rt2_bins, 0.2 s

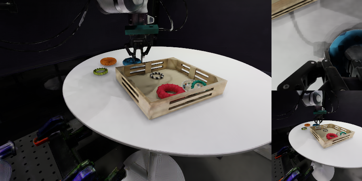R 643 183 26, 0 -3 -100, -79 61 -2, 29. Camera 177 -329 267, 56 64 -52, 75 -66 -1

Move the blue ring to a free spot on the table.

0 128 128 128 128 128 128 107
